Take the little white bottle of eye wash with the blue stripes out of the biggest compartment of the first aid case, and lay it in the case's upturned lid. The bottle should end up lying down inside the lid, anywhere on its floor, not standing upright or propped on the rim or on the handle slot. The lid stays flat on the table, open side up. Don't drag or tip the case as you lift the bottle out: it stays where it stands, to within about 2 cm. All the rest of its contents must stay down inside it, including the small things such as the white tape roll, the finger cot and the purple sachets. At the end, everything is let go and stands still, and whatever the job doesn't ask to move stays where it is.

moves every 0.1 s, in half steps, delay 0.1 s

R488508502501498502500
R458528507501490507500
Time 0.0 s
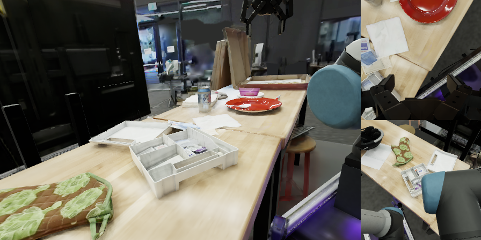C519 R569490410499600502599502483085

R414560510500480513500
R359598504500466521500
R307634486498454528500
R334614481497462524500
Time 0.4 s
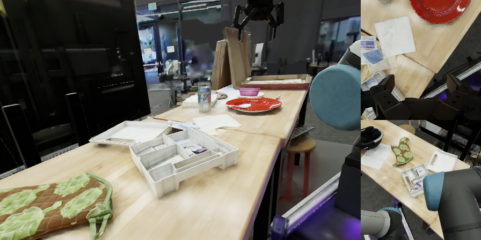C519 R560495412494600503599507490085

R307634452496454529500
R287650413493448532500
R329624419494456526500
R315638381493450529500
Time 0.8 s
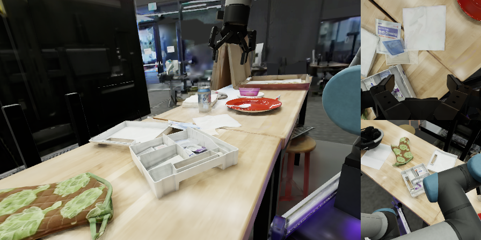C519 R537511408481598499598519509085

R318642345490446532500
R358614366492458525500
R364616340489454525500
R383608329488456523500
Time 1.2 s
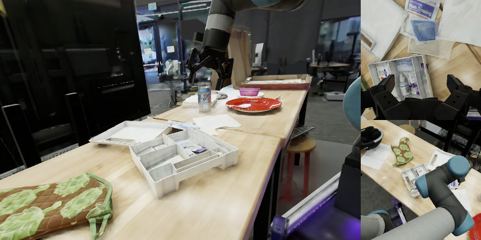C519 R516526393470595492591531528085

R399600329487458522500
R425582353489466518500
R453556395492476512500
R476536434495486507500
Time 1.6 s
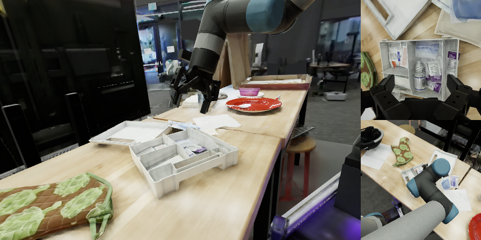C519 R503537375464592483582540541085

R489520462497492503500
R497512479
R501508486
R502508490
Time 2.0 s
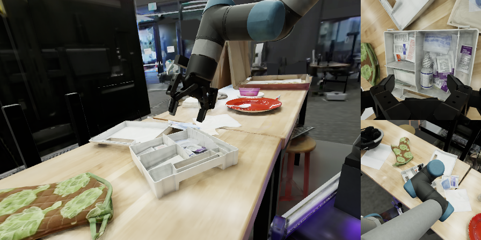C519 R500540369462590480579543544085

R502506493
R502504496
hold
hold
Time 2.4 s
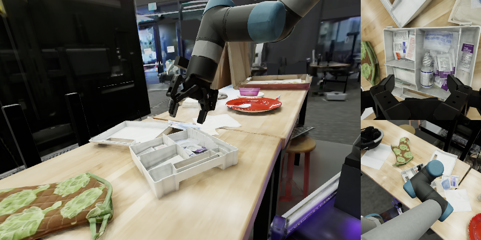C519 R500541368463590479579543544085

hold
hold
R495506507500502500460
R489514512500502500460
R483520517500504500460
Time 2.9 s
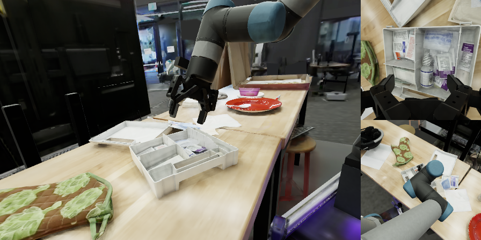C519 R500541368463590479579543544085

R480524520
R478526521501504502460
R478528521501504502463
R480528520501504502475
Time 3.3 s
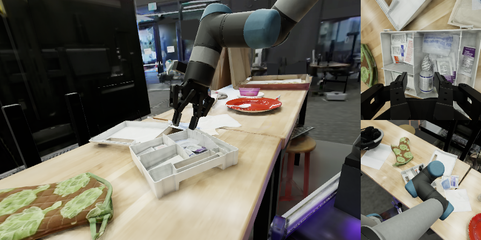C519 R499544370463590479580543543045

R480528520501504502475
R483528517500504500486
R486528514
R489528512
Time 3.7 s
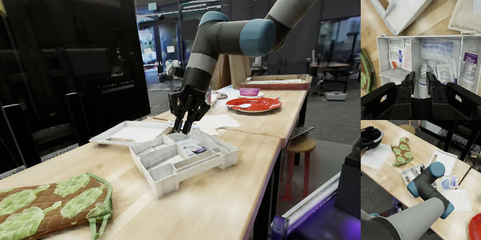C519 R497548372462590480580543542020

R492528509
R494526505
R495526504
R497524503
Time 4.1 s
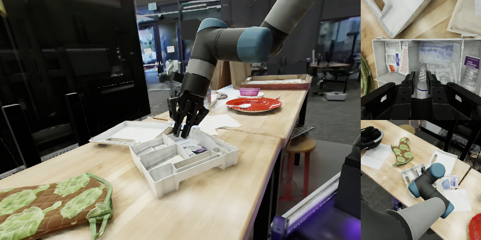C519 R496551373462590480580543541020

R498524501
R498520501
R498518501
R497518500
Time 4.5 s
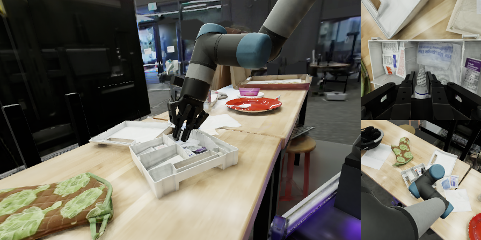C519 R495554373462590480580543541020

R497516500
R497514500
R497512500
R497510500
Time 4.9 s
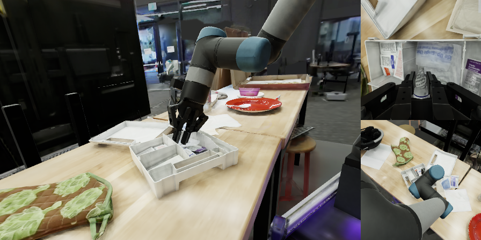C519 R495556373462590480580543541020

R496510498
R494510500
R494508500
R494508500
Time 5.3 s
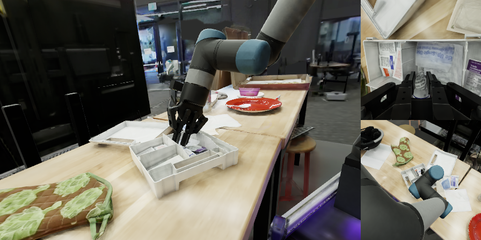C519 R495557372462590480580543541020

R496506501
R496506501
R496506501
R494506502
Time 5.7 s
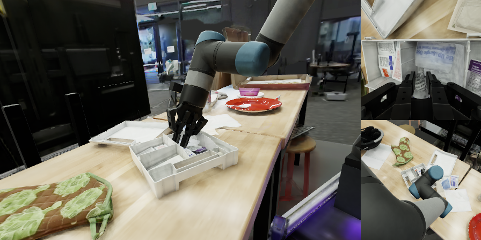C519 R494558372462590480581543541020

R494506502
R494504502
R494504502
R494504502
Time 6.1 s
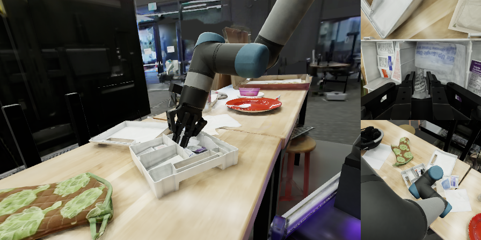C519 R494559372462590480581543541020

R495504504
R497504503
R497502503
hold
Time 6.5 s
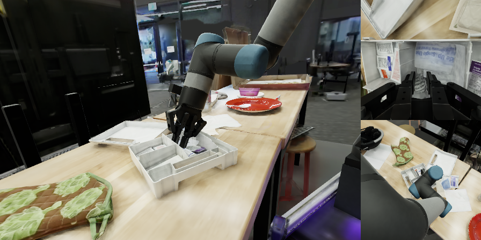C519 R493559372462590480580543541020

hold
R500502503502500499480
R500502503502500499480
R500502503502500499480
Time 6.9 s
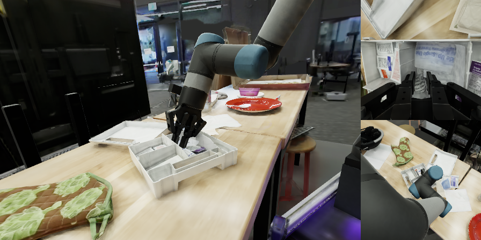C519 R493559372462590480580543541020

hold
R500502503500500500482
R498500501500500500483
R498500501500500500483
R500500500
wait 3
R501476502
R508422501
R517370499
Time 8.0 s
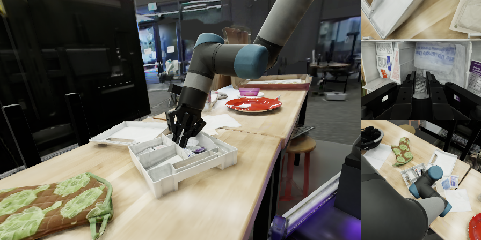C519 R494559372462590480580543541017

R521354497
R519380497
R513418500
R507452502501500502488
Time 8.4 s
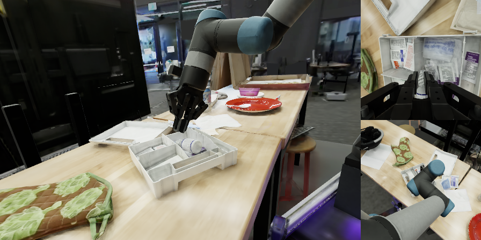C519 R496545371463591480581542541009

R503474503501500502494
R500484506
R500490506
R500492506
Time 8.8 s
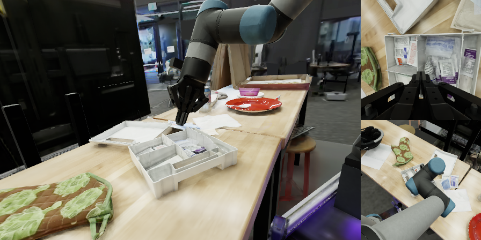C519 R497541371463591480580543542001

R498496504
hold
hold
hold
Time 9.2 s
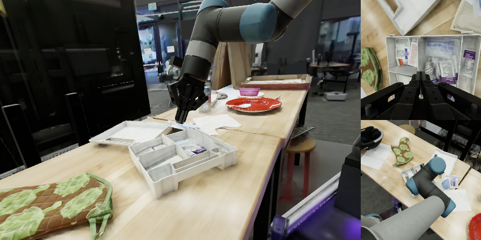C519 R496540371462590480580543542001

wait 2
R502502496500500500540
R502502493500500500540
R502504490499500498540
R504504489499500498540
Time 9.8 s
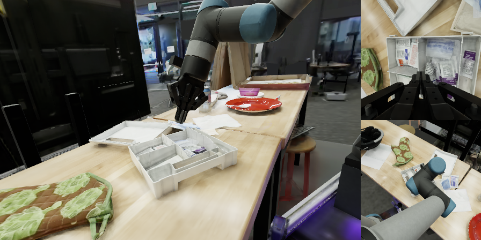C519 R496540371462590480580543542008

R504504489499500498540
R504504489500500500540
R505504488500500500529
R504502486500500500528
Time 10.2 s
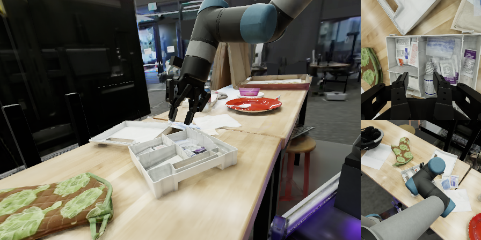C519 R496540371462590480580543541047

R504502486500500500518
R504502486
R502502487
R504502489
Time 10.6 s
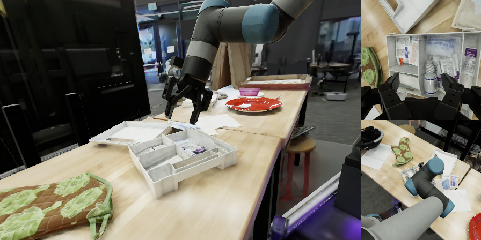C519 R497540370462590480580543541070

R504502489
R505502488
R504502486
R504502486
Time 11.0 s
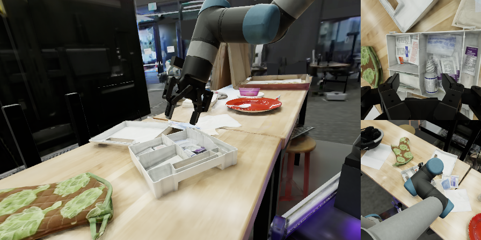C519 R497540369462590480580543541070

R504502489
R504502492
R502502493
R503502495
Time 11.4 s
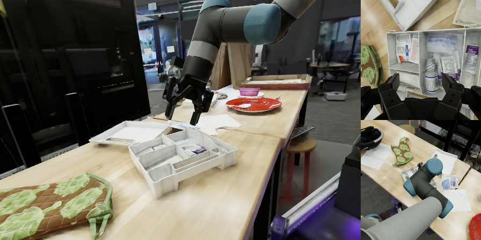C519 R497541368462590480580543541070

R503502495
R503502495
R502502496
hold
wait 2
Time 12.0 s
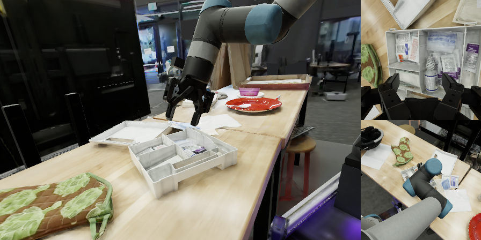C519 R497541367462590480580543541070

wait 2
R496508508500500500460
R493518516500500500460
R493518516500500500460
R491524521
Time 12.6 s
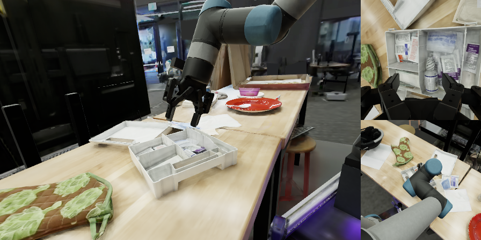C519 R497542368462590480580543541063

R490526522501502502461
R489530525501502502476
R488534526501502502488
R490538522501502502488
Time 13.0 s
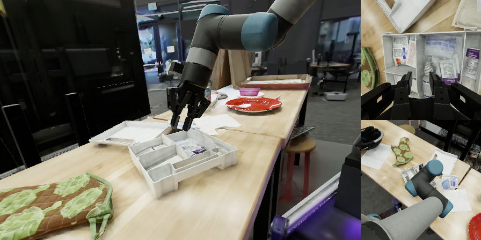C519 R496545370462590481580543541025

R493538519
R495530515
R498530510
R498530507
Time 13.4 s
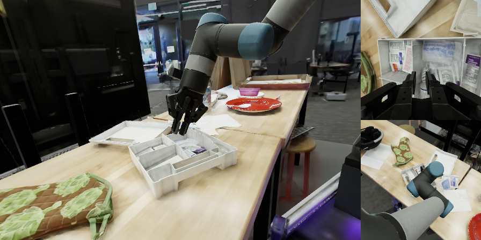C519 R495549372461590481580543541018

R501530504
R500530503
R500528503
R500526503
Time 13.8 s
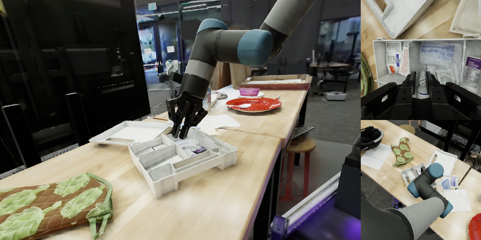C519 R494552372461590482580543541018

R500524503
R500522500
R500520500
R499518498
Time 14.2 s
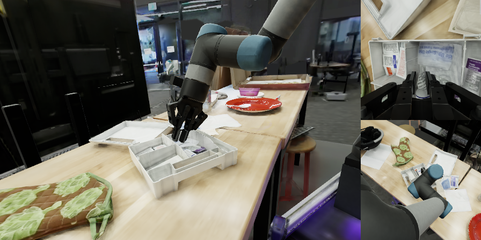C519 R494554372461590482580543541018

R499518498
R499516498
R499514498
R496512498
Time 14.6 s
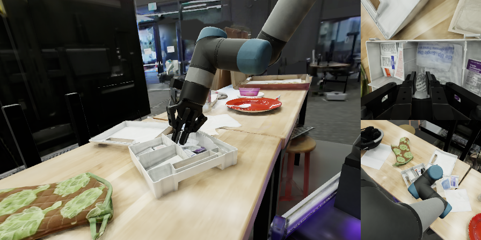C519 R494556372461590482580543541018

R496512498
R496510498
R496510498
R496510498
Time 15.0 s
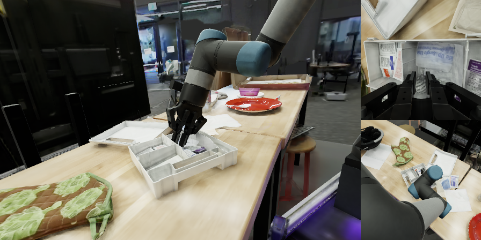C519 R494557372461590482580543541018

R496508498
R496508498
R496508498
R494508500
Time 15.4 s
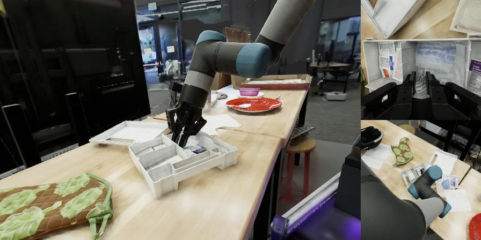C519 R493558372461590482580543541018

R494508500
R496508501
R496508501
R496506501
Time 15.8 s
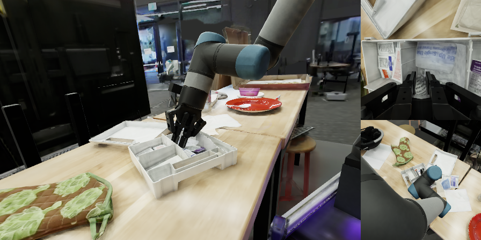C519 R493559372461590481580543541018

R498504501
R498504501
hold
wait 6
R500502500499500498482
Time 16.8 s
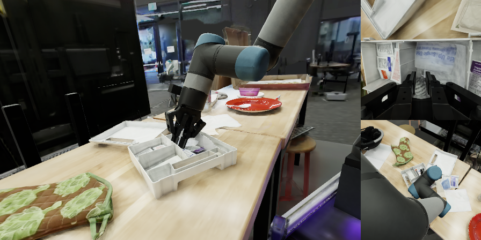C519 R493560372461590482580543541018

R500502500499500498482
R500502500499500498482
hold
R500502500500500500485
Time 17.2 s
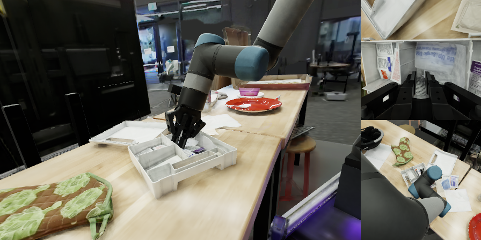C519 R493560372461590481580543541015

R500502500500500500485
R500502500500500500485
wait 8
R501476502
R504424505
R510370505
R514354504
R511380504
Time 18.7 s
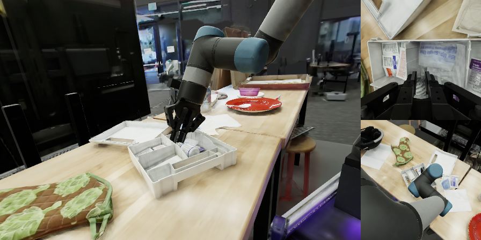C519 R493553372462590481581543541014

R510418502
R507452502
R503474503
R501486504
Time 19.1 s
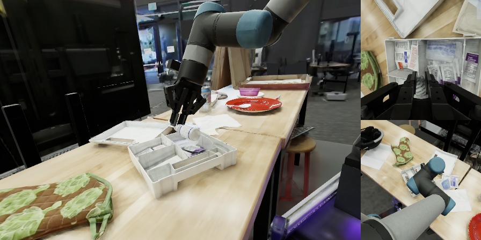C519 R494542372462590481581543541014

R500490503
R500494503
R500496503
hold
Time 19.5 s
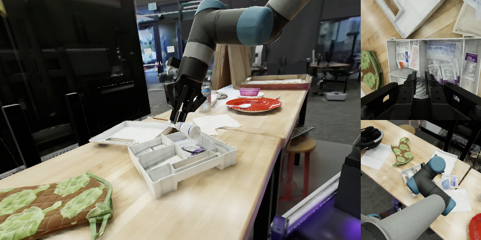C519 R494541372461590481581543541014

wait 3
R494502505
R483500523502500496490
R464500547504500492490
R440500577505500485490
